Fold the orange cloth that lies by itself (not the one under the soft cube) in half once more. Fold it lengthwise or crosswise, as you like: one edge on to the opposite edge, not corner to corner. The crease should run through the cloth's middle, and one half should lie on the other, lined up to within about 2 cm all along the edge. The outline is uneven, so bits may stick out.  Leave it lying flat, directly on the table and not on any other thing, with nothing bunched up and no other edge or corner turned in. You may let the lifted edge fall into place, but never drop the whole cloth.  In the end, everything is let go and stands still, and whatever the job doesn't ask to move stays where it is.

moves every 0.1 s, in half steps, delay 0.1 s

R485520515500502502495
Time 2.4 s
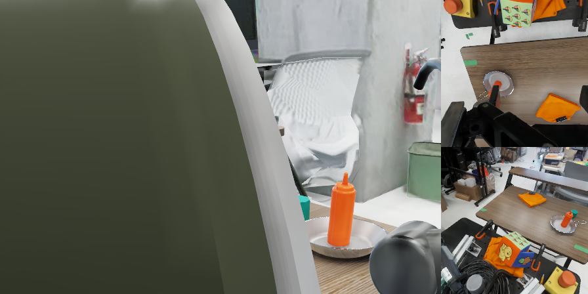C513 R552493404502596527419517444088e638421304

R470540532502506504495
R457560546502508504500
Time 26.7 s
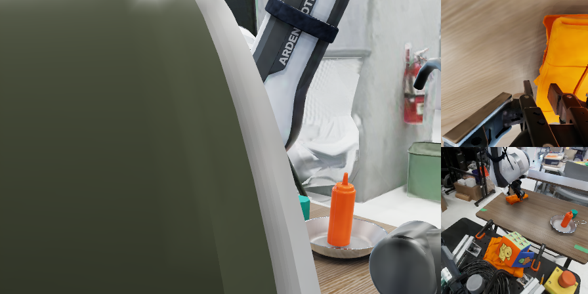C513 R474585447491593537403500476026e556446390

R516386467500500500511
R525362451498500498522
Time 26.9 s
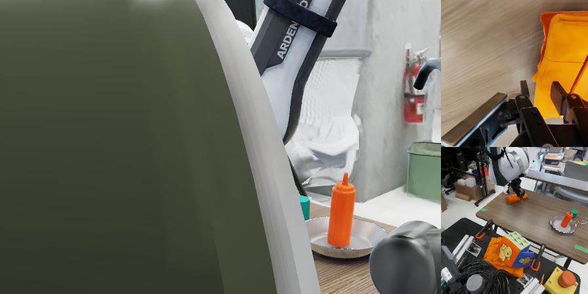C513 R472581447491593537403500476035e557444389

R535352440498500498514
R539390452498500498513
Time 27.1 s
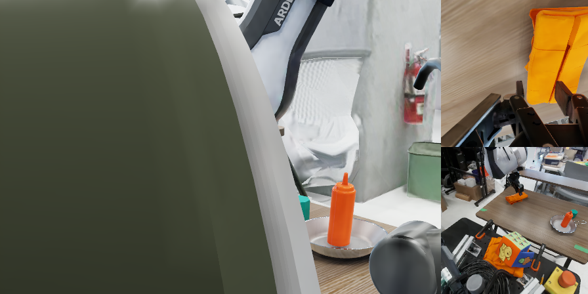C513 R471570443490593537403499477049e560437385

R540432466
R537470482
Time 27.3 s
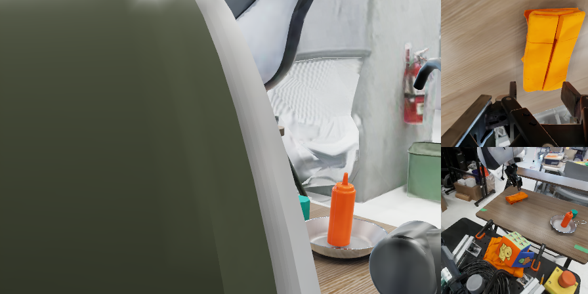C513 R472564441490592537403499477054e563432383

R530490492
R522496495
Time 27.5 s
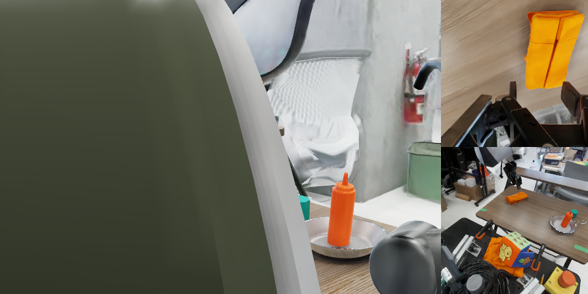C513 R474562439491592537403500477054e564430382

R516492497
R510488497
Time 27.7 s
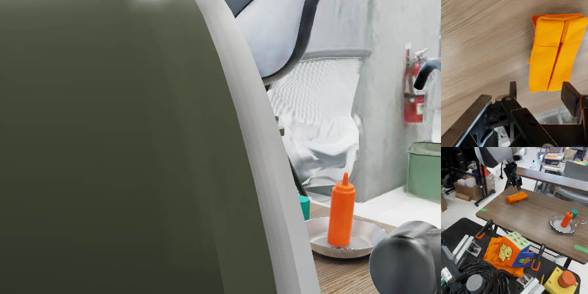C513 R476563439492593536403501477054e565430382

R506488498
R502490498
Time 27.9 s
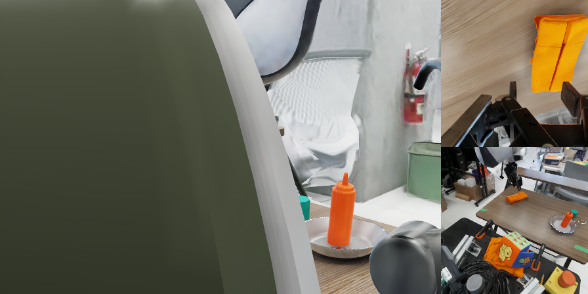C513 R476562439492593536403500477054e565429382

R500494498
hold
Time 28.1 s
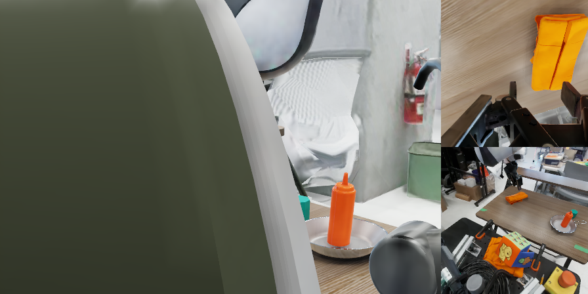C513 R477561439492593536403500477054e566428381

R496502500
R496504500
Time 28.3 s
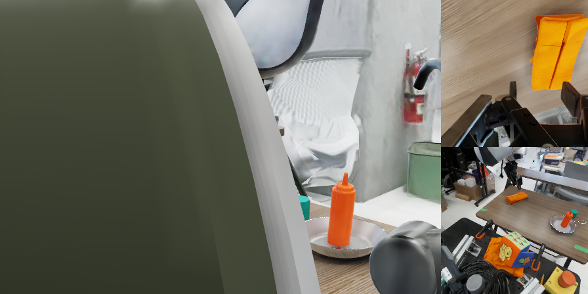C513 R477561439492593536403500477054e566428381

R496504502
R496504502
R498504502
R498504502
R498504502
R498504502
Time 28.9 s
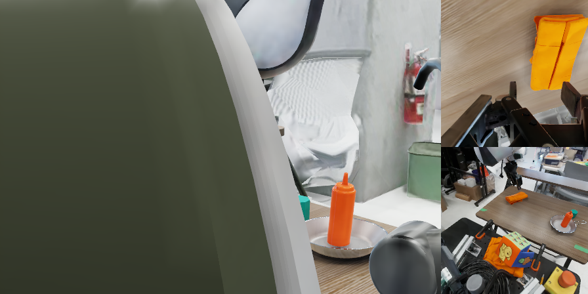C513 R477561439491593536403500477054e566428381

R498504502
R498504502
R498504502
R498504502
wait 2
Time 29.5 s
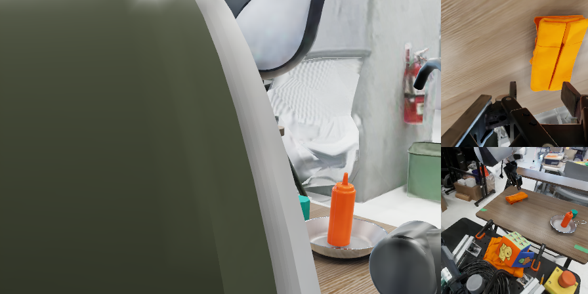C513 R477561438491593536403500477054e566428381

hold
R498498504
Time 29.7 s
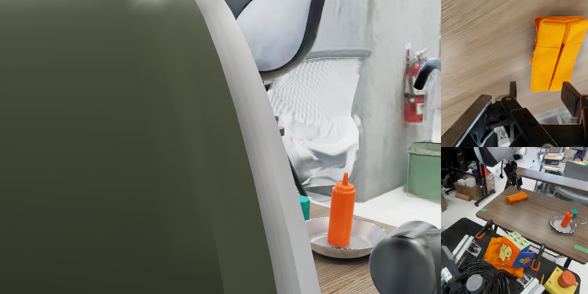C513 R477561438491593536403500477054e566428381

R498498504
hold
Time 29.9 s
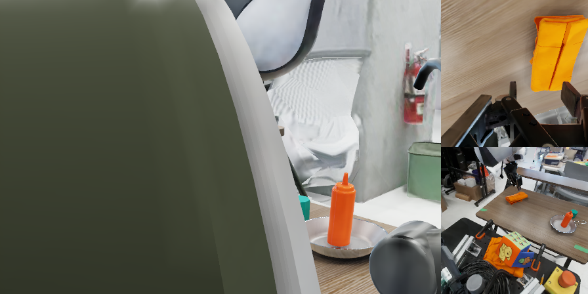C513 R477561439491593536403500477054e566429382

done
